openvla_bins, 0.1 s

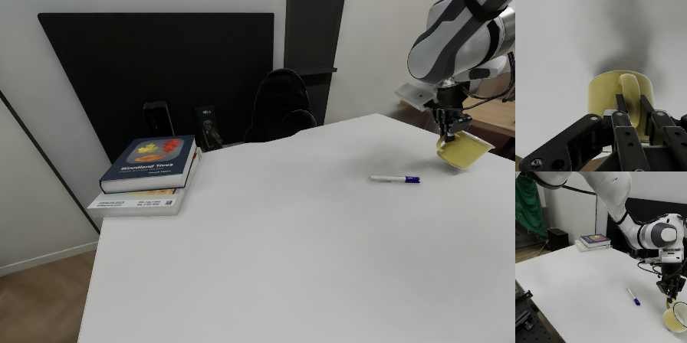R 547 -102 591, 42 77 49, 10 -58 81, 17. Camera 377, -2 -82 -58

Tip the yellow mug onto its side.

132 123 128 130 115 147 0
